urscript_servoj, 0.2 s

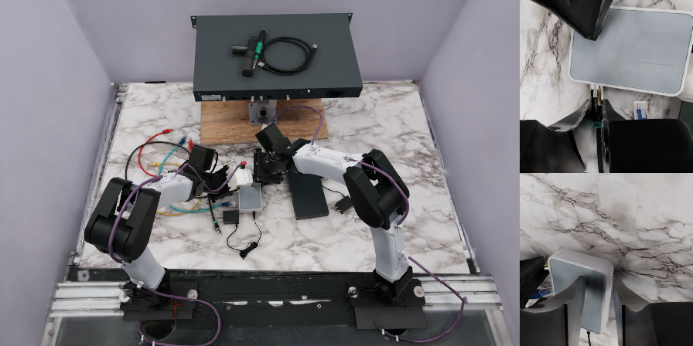R joints 40 119 82 -23 -5 38, 336 33 32, 30 40 -87, 12 -92 -38, 29. L joints -21 95 43 -2 31 51, 311 120 23, 27 -65 -71, -96 -20 -18, 13. Camera -156 40 965, 49 -1 -87, -2 -100 0
servoj([0.7033, 2.0807, 1.4314, -0.3993, -0.0946, 0.6555]) # right
rq_move(174) # right
servoj([-0.3745, 1.6649, 0.7483, -0.0356, 0.5440, 0.8820]) # left
rq_move(219) # left

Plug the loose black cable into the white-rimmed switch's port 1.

servoj([0.7058, 2.0876, 1.4283, -0.4099, -0.1012, 0.6554]) # right
rq_move(173) # right
servoj([-0.3727, 1.6602, 0.7567, -0.0260, 0.5606, 0.8848]) # left
rq_move(255) # left
